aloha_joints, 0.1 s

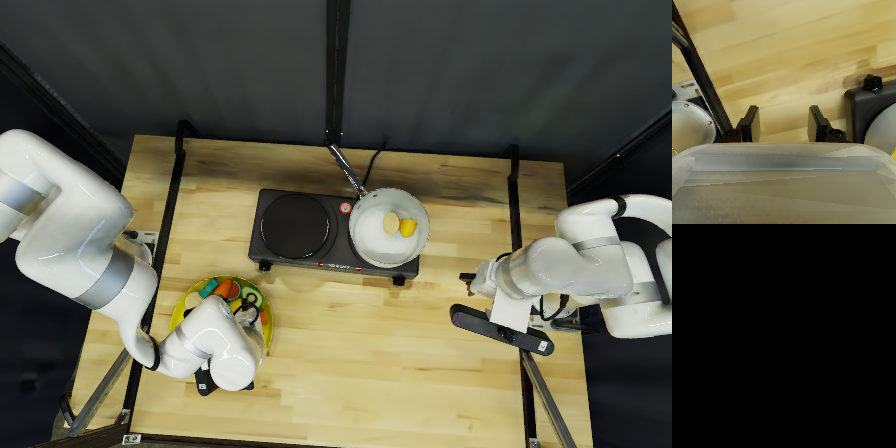R joints 11 -51 -21 1 71 -65, -45 -303 201, 0 0 -100, 26 96 0, 46. L joints -28 5 -44 17 54 -236, -131 188 70, 32 8 -94, -91 -25 -33, 50. Camera -204 3 1084, 31 1 -95, 7 -100 1
[-0.497, 0.084, -0.775, 0.304, 0.936, -4.112, 0.56, 0.186, -0.889, -0.359, 0.010, 1.247, -1.126, 0.51]

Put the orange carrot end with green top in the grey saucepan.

[-0.527, 0.181, -0.845, 0.359, 1.004, -4.177, 0.55, 0.186, -0.889, -0.359, 0.010, 1.247, -1.126, 0.52]
